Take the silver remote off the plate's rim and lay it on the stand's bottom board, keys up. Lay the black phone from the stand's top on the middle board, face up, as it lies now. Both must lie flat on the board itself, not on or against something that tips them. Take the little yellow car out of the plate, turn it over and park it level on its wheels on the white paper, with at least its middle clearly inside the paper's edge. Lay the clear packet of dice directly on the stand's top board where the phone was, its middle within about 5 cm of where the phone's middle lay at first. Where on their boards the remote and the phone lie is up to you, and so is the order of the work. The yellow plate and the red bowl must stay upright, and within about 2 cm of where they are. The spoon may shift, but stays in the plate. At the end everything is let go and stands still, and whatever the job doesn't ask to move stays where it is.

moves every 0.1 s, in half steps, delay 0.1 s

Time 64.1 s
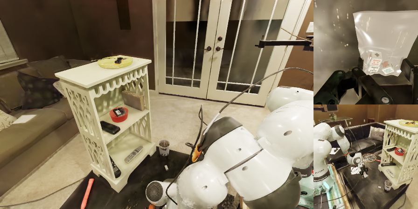C530 R504727370512591540404500527062e548572309

R498454499502492501490
R497406498502482501490
R494358494502476501490
R500322488502472501490
R511352486500480500490
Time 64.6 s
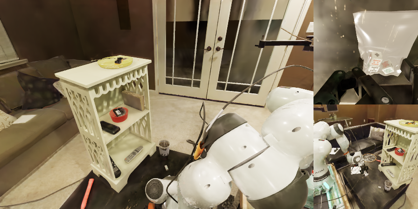C530 R501719371508590542402499519062e549567307

R520348484498480499490
R520344487501476498490
R516328494501472498490
R513314491501470498490
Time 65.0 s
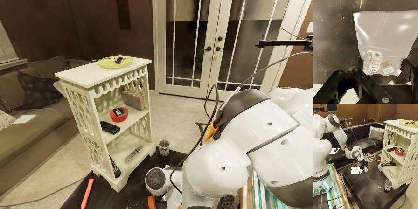C530 R499699369503590543400500509062e553550304

R518358488498478499490
R518360488498478499490
R514358493497476498490
R504340500499472497490
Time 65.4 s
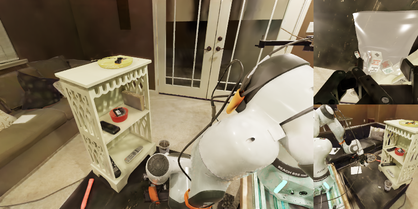C530 R496679369498589545400499497062e561534302

R498328499497472498490
R497326498495474497490
R496330495493474496490
R492336497493474496490
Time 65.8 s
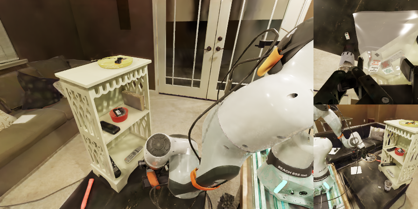C530 R491655372491588547401499483062e570520303

R488342500493474496490
R484346502492474497490
R481350504492474497490
R479354503492472497490
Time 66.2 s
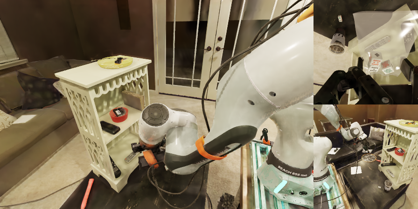C530 R485630374485587547404499471062e582507307

R473356502492472497490
R466356502492472497490
R461354501492472497490
R459354504492472497490
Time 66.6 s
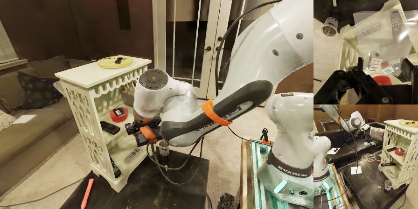C530 R478604378479587545409500458062e592498314

R456354505492470497490
R455356507493470496490
R452356507495470497490
R449356510495472497490
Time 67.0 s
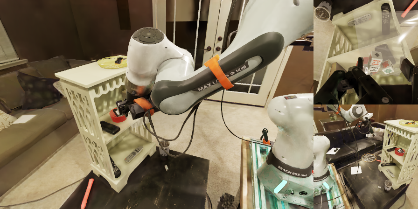C530 R473584380474587541415500448062e598493320

R447356511497472498490
R437358521497470498490
R428362527497468501490
R421394534496472500490
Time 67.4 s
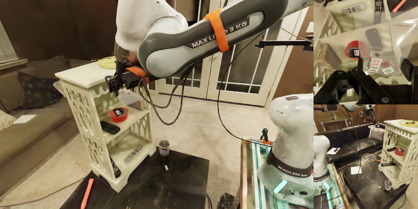C530 R464559383469587538424501435062e598490328

R426420538494478501490
R421428544494480501490
R433436538495484504490
R429448540498486503490
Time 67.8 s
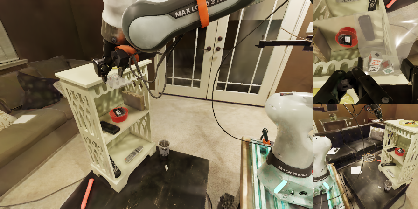C530 R454549390466588533431500428062e592491337

R426466538499488502490
R417482544503490499490
R431494541507494497490
R425504547509494497490
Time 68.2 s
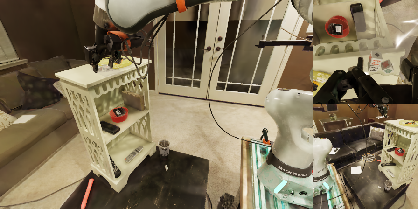C530 R445544394462588527435496424062e584493339

R419508548509494497490
R409506556507494497490
R424506551506496499490
R422508554506496499490
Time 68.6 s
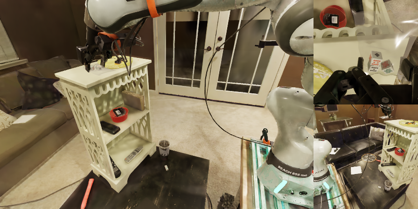C530 R436546400461588527439497421062e572500339

R424510551506496499490
R425510547506494499490
R430510545506496499490
R441508536506498499490
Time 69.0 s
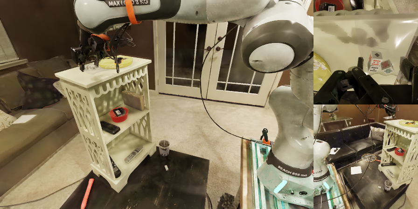C530 R427547407461588526441498419062e562508344

R454512527
R462516518
R470516514
R475516513
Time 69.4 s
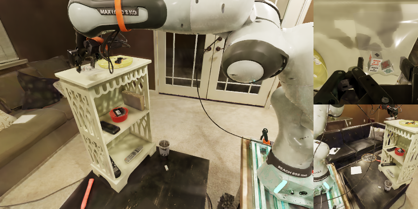C530 R421550411461588526442499418062e556515349

R480514513
R482510512
R482510512
R482510512
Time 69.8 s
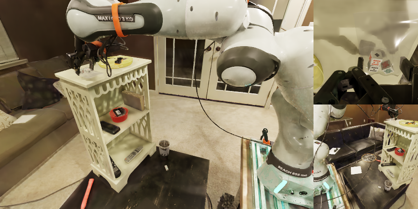C530 R419552411462588527442500418062e554518350

R485510512
R489506510
R490502508
R491498506
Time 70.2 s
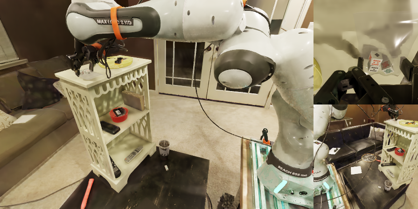C530 R418554412462588527442500418062e553519350

R491498506
R492498505501502503526
R494500506501502503526
R495500504502502501526
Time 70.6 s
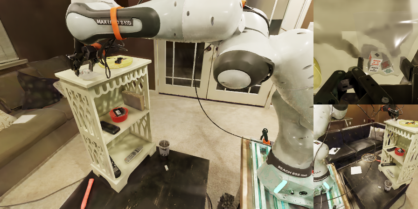C530 R418554413461588527442500418065e553519351

R496500502502502501519
R496500502502502501510
hold
hold
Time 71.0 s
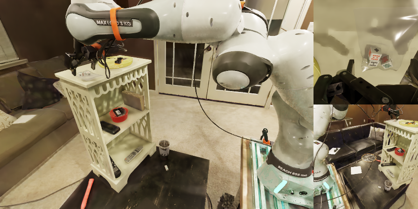C530 R417554413461588527443500418088e552520351

hold
hold
hold
hold
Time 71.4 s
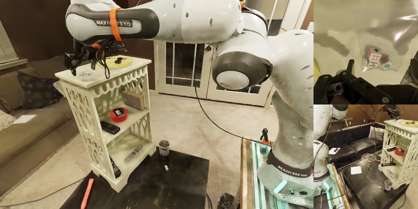C530 R417554413461588527442500419088e552520351

hold
hold
hold
hold
hold
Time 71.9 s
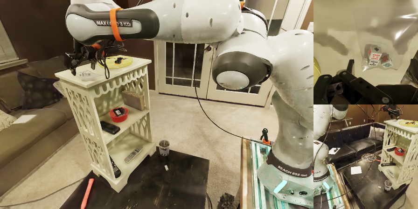C530 R417554413461588528442500419088e552520351

hold
hold
R520464494500502500466
R540430490502504501466
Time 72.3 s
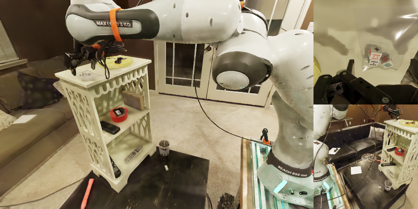C530 R417554413461588528442500419085e553519351

R552416498505518503469
R560418503508530505480
R568438513508540505490
R569458523509546504500
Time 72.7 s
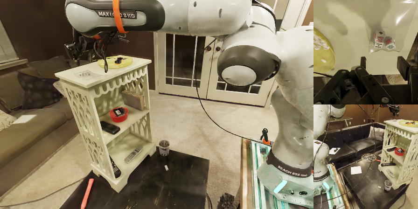C530 R421542415461584537434503425054e555516349

R568470532508548505500
R568474539510550507500
R566476545510550507500
R565478547513550506500
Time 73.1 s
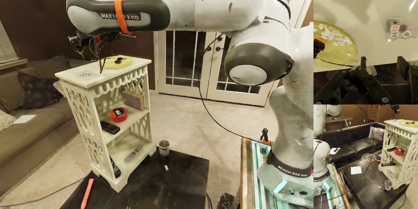C530 R429535421469579553417504445054e557514343

R563486550514550504500
R562492552514552504500
R561498553514552504500
R560500555516552505500
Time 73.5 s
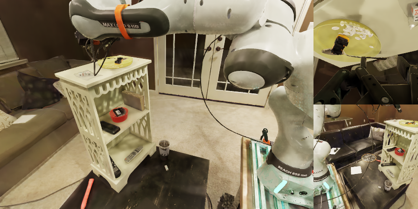C530 R435533428478574563407503464054e556515341

R553500554516550505500
R548500548515544503500
R540498538513538501500
R529496528509526501500
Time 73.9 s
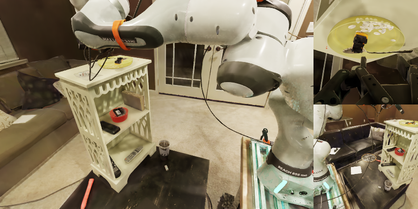C530 R441534436491569572401502487054e554519340

R525494523507522500500
R525492521506520502500
R525490521506520502500
R525490521504518500500
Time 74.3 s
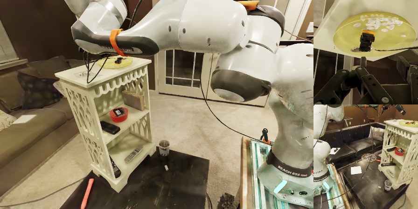C530 R443536439498566575400500497054e551522342

R524490518506518499500
R524490518506518499500
R521490516506516499500
R517490511503512499500
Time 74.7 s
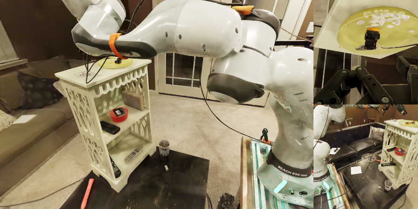C530 R445536442503564577400499505054e550524343

R516490505501508498500
R513488501
R513486499
R514486497
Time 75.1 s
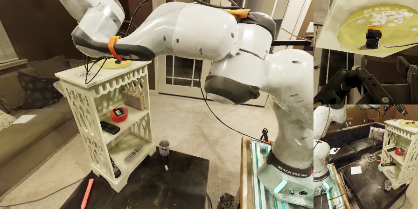C530 R446536443504563578400499507054e549525344

R513488499
R510490499
R506494499
hold
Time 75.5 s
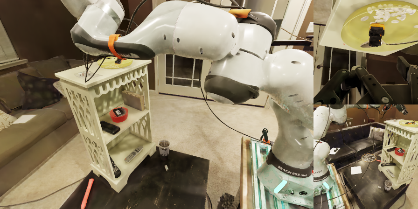C530 R447535443506563578400499509054e549525344

hold
R498504499
R498504499
R498504499
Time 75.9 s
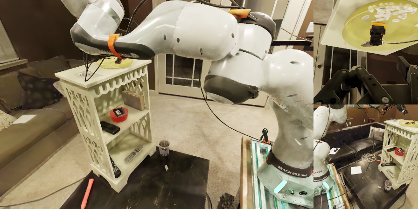C530 R447534443507563578400500509054e549525345

hold
hold
hold
hold
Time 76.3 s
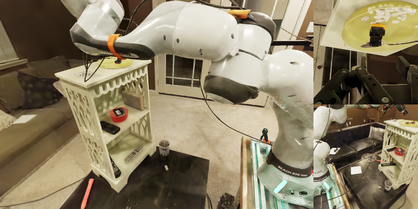C530 R447535443507563577400499509054e549525345

R500524514
R502548527500496500500
R502570542501496503500
R503586547501496503500
